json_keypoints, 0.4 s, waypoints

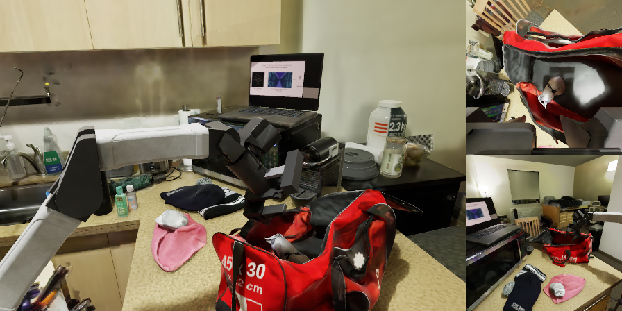R 571 -116 203, 60 -18 -78, -76 -44 -49, 74. Camera 115 -529 561, 61 72 -34, 75 -65 -4
{"arm": {"points": [498.3, -94.6, 296.0, 606.1, -95.6, 225.5, 535.0, -136.6, 179.8]}}

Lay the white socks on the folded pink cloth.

{"arm": {"points": [526.4, -132.7, 261.1, 637.0, -142.5, 195.6, 563.0, -159.9, 140.5]}}
